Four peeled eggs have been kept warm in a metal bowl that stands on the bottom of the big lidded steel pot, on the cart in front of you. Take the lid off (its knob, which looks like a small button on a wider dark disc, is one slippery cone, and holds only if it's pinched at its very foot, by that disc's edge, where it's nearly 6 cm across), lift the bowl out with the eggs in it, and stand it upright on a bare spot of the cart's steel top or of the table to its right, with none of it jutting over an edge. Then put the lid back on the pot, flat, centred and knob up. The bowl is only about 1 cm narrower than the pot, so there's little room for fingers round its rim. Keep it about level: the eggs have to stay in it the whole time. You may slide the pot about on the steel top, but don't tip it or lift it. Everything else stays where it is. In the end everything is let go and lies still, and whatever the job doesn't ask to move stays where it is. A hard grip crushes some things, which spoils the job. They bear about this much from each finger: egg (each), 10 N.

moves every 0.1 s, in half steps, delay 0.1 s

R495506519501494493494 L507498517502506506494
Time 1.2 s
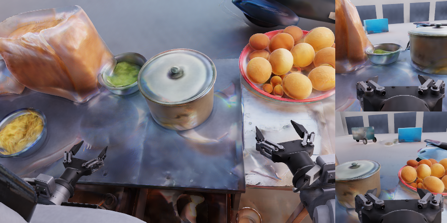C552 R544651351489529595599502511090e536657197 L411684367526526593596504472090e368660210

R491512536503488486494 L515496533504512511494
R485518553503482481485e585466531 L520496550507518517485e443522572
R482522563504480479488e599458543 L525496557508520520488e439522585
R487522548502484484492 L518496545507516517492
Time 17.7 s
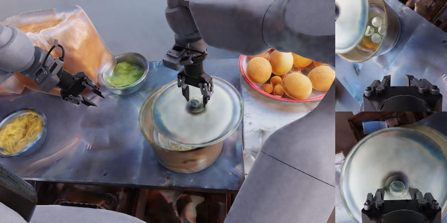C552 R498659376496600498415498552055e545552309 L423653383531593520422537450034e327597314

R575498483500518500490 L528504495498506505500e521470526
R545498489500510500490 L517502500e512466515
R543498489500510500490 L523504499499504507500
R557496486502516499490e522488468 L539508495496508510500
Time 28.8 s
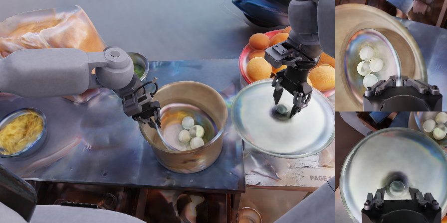C552 R556659363495600499452498588055e564547282 L463685375521598504404522482011e368578342

L502472495506500472490
L493468492506500472491
L490458496506500465491
L493452494506502461491
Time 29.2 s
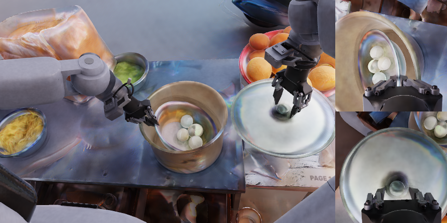C552 R556659363495600499452498588055e564547282 L463681375539592508410539483010e355581337

L496444495508498460491
L503436492508494460491
L507428491508492467491
L506424489507492474491e448524452
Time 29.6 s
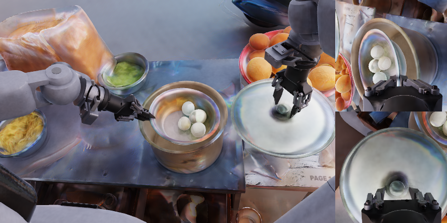C552 R556659363495600499452498588055e564547282 L462668374564575514426566484009e337585324

L508428493505494485491e470514469
L506434498502498495491
L506446500
L504454505
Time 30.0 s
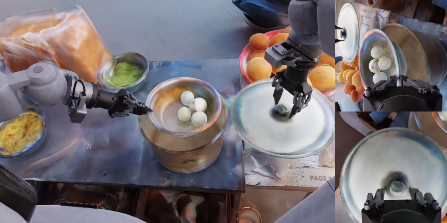C552 R556659363495600499452498588055e564547282 L463657372569570517432571482009e331587319

L503474503
L503486503
L503490501
L503492501
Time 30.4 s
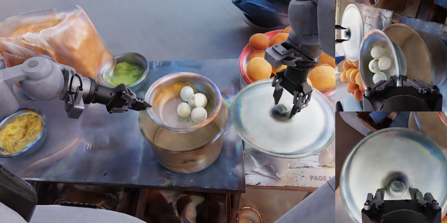C552 R556659363495600499452498588055e564547282 L463653373569570517432572483009e331586318

L503492501
L503490503
L503492503
L501496502
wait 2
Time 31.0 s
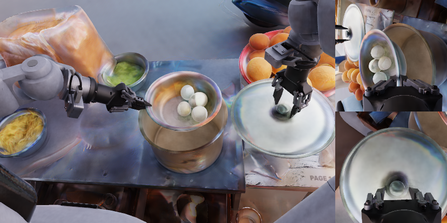C552 R556659363495600499452498588055e564547282 L463653373570569518433572483009e330586317

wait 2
L483500500500498500491
L464500501502496499492
L441500502502492499492
L431502500499490498491
L442504500500492500491
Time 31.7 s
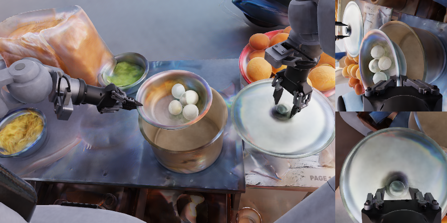C552 R556659363495600499452498588055e563546283 L455652373570568521434573481009e325587311

Re488488503 L441506498500494500491
Re486486503 L434504496500492500492
L425504502500490500491
L426504499499492498492e470524435
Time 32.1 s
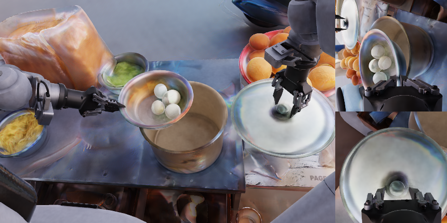C552 R556659363496600499452499588055e562545283 L442652374569568525436574478009e318590299

L426506499499490498491e472524434
L427506501500490500491
L428504498500490500491
L427504501499490498491
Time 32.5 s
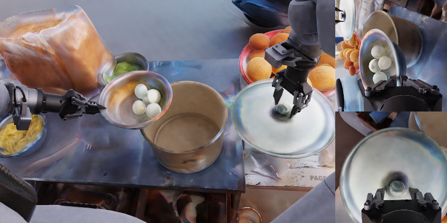C552 R556659363495600499452498588055e562545283 L427652374568567530438574474009e313593286

L427504501499490498491
R488500503500496500490e485488506 L426504504502490499491
R476502505500494500490e483488511 L424504504502490499491
R470502506499492498490 L426504504499490498491
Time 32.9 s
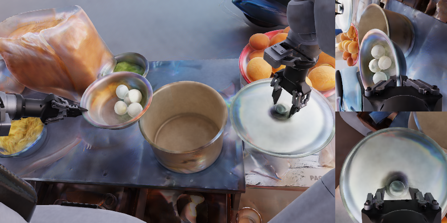C552 R554659363495600500451498587055e561544284 L412653374567566535441575471009e310595274

R457504506500488500490 L429518505499488498491
R444504511500486500490 L431530504499488498491
R442504510500486500490 L435540500499490498491
R440504511500484500490 L454556499497494499491
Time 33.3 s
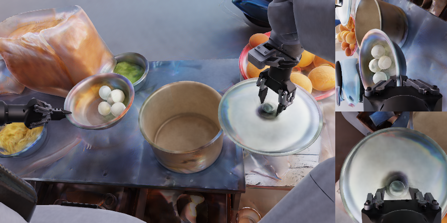C552 R545659365496600500444498583055e557542287 L399656375565565540444576468010e309597264

R436506513498484501490 L470570499
R440506511498486501490e488508524 L479572496e499484509
R440504511500486500490e490510523 L488572496e500484517
R440504511500484500490 L497576497
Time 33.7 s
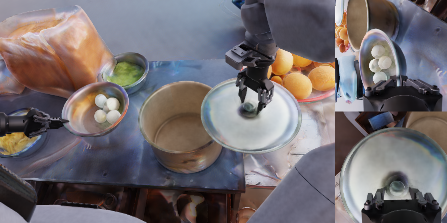C552 R533659368496600499436498577055e553542292 L393667375565564541445577466010e309596263

R440504511499484498490 L499574496
R441504513499484498490 L498576494
R436506513500484500490 L497578497
R442504512500486500490e487512527 L498574494
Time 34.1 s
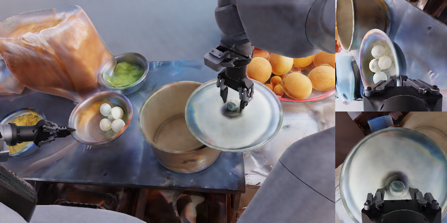C552 R521660371497600499428499569055e548542298 L393681375565564541445577467010e310595269

R441504513500484500490e486514529 L498566494
R433504516500484500490 L498560494
R441504515498486501490 L499550496
R441504515498486501490 L499538496
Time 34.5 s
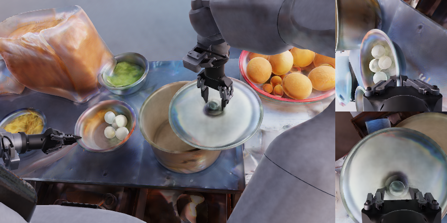C552 R508660374497600498420499560055e543544303 L393692375565564541445576466010e310596274

R439504515500484500490 L499530496
R442502512500486500490e480514525 L499524496
R452502510500488500490e487518522 L499522496
R457504511500490500490 L499518498
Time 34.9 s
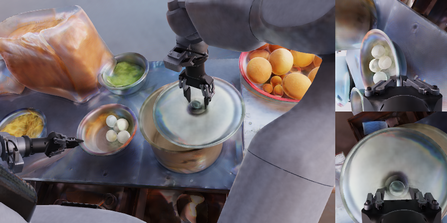C552 R497660377497600497415499552055e538545309 L393697375565565541445576466010e311596277

R459502510500490500490 L499518496
R469502508500492500490 L499516496
R478502504500494500490 L499514496
R482502503e502514510 L499510498
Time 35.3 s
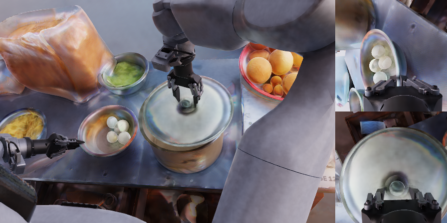C552 R490661378497600497412498547055e534547312 L392699375565565541445576466010e311597278

R484502504500496500490e504516511 L499508498
R484502504500496500490 L499506498
R488502503500496500490 L501506497
R486502503 L501506497
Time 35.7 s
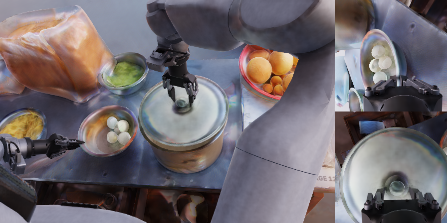C552 R486661379497600497410499544055e533548314 L392699375564565541445576466010e311597279

R486502503500496500490 L499504498
R492502501
Re506510504
Re508510503
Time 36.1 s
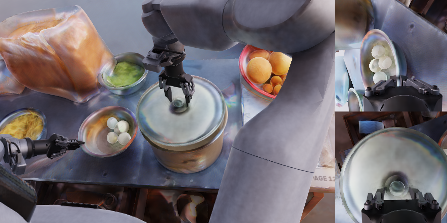C552 R484661380497600498409499542055e532549315 L392700375564565541445576466010e311597279

hold
hold
hold
hold
hold
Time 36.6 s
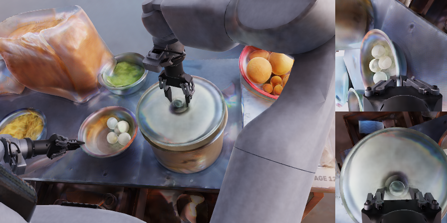C552 R484661380497600497409498542055e533550315 L392700375564565541445576465010e311597279

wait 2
R502510499 L502500499500500500521
R503522497 L502500499500500500521
R502526495 L500500500500500500517
R502522495 L499502498501500502506
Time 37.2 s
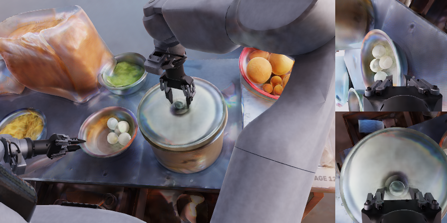C552 R485664379497600498409499542055e533551316 L392700375564565541445576465026e311597278

R501518497 L491488495
R499516498e507518508 L485476489
R500514500e507518508 L473458485
R497512499 L468452480
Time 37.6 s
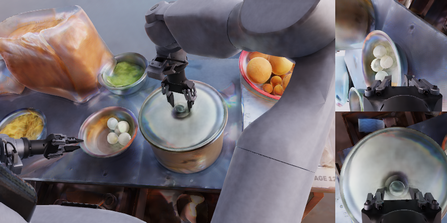C552 R485667379498600498409499542055e534553316 L391697374564565541445576465029e310596276

R497508499 L476464488
L484470491
L483472490
L481472490
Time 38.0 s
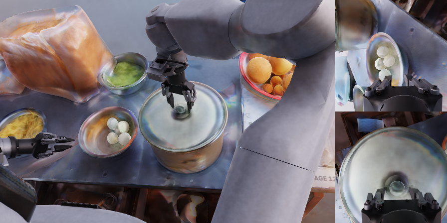C552 R485668379497600498409498542055e535554317 L386689370564565540445576466029e309594267

L484476491
L489482494
L492486497
L491488495
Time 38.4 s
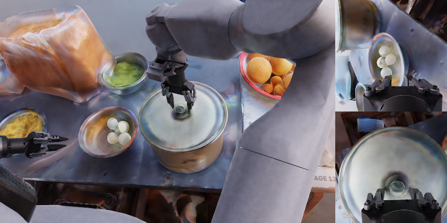C552 R485668379497600498409498542055e535554317 L383685369564565541445576466029e309594262

L491486495
L490486496
L491486495
L493492499
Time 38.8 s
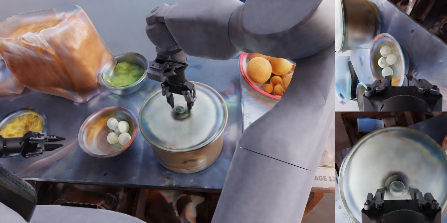C552 R485668379497600498409498542055e535554317 L382683368564565541445576466029e309593260

L497496499
hold
hold
hold
R500500500498500501521
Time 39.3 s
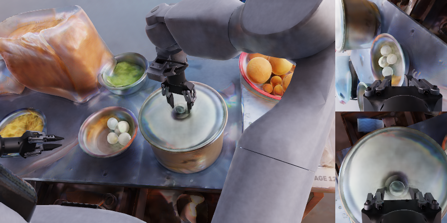C552 R485668379497600498409498542055e535554317 L381682368564565541445576466029e309593259

R500500500498500501521
R500500500499500498518
R500498500500500500505
hold
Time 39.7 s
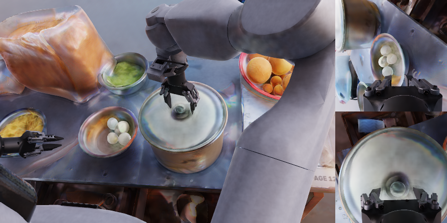C552 R485669379497600497409499542074e535554317 L381682368564565541445576466029e309593258

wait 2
R501482502
R501466502
R504440505
R506424504
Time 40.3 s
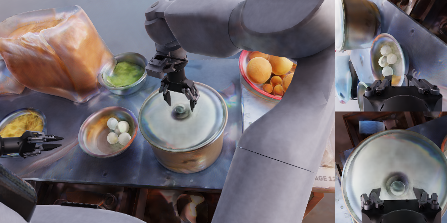C552 R485666378497600496409499542075e535553316 L381682368564565541445576466029e309593258

R520420503494502502500
R534426499488502507500
R536446505490502506500
R530460505493502505500
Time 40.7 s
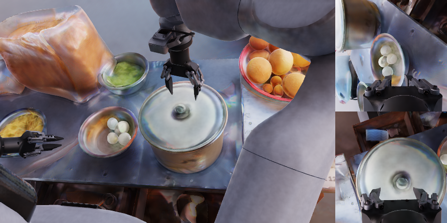C552 R489650377494599490409499542075e537549312 L381682368564565541445576466029e309593258

R513480501
R506492504e495494498
Re491494499
hold
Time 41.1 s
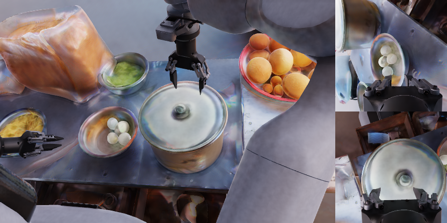C552 R492646378493599488410499543075e538548311 L381682368564565541445576466029e309593258

hold
hold
hold
hold
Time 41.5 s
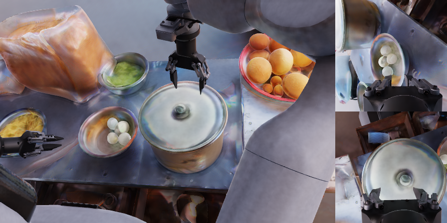C552 R492646378493599488410499543075e538548311 L381682368564565541445576466029e309593258

hold
hold
hold
hold
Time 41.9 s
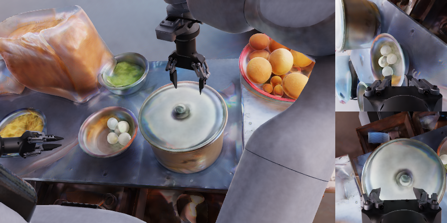C552 R492646378493599488410499543075e538548311 L381682368564565541445576466029e309593258

hold
hold
hold
hold
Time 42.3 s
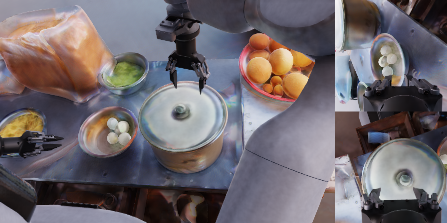C552 R492646378493599488410499543075e537548311 L381682368564565541445576466029e309593258

done
